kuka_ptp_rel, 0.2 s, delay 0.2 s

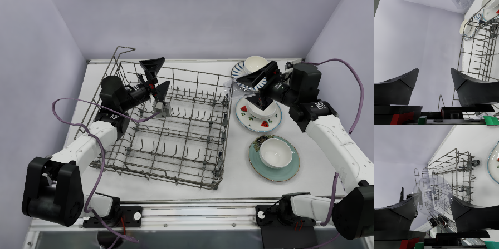R joints 7 72 60 -12 -25 62, 368 -155 274, 76 52 -38, -13 -45 -88, 81. L joints -14 80 48 34 45 78, 399 112 310, 52 -85 4, -13 -12 -98, 88. Camera -111 44 856, 50 0 -87, -1 -100 0

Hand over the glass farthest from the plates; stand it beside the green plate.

R: PTP_REL {A1 -3.19, A2 -1.23, A3 0.16, A4 -4.55, A5 0.03, A6 -5.38}
R: GRIP(54.9)
L: PTP_REL {A1 -1.07, A2 -0.70, A3 0.06, A4 -0.62, A5 -4.45, A6 -2.74}
L: GRIP(88.4)
